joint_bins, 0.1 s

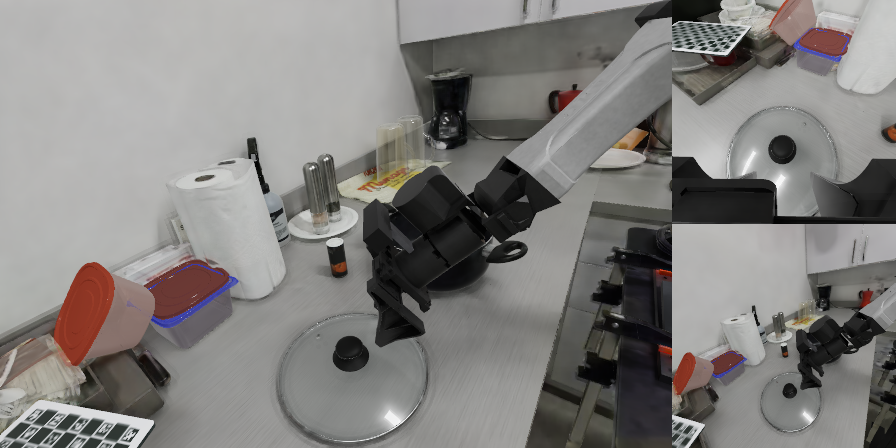R joints 36 110 65 7 1 1, 397 283 101, 64 45 -62, 57 -82 0, 74. Camera 174 592 466, 61 -65 -44, -77 -63 -13

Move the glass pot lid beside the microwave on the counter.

128 128 128 128 128 128 255
